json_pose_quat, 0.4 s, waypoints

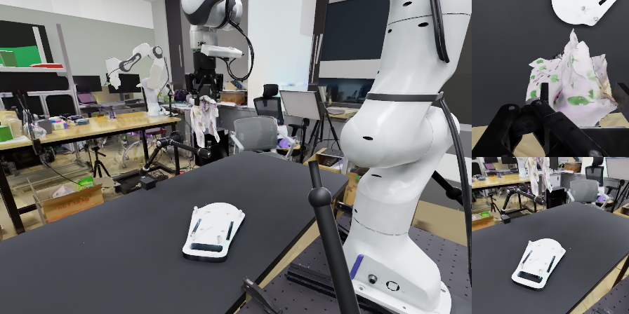R 570 45 394, 1 -1 -100, 2 100 -1, 65. Camera -94 534 485, 68 -65 -33, -69 -72 0
{"arm": {"position": [0.570, 0.045, 0.394], "rotation": [0.005, 0.008, 1.000, -0.003], "gripper": 0.065}}

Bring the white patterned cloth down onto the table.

{"arm": {"position": [0.552, 0.102, 0.418], "rotation": [0.001, 0.007, 1.000, -0.001], "gripper": 0.026}}
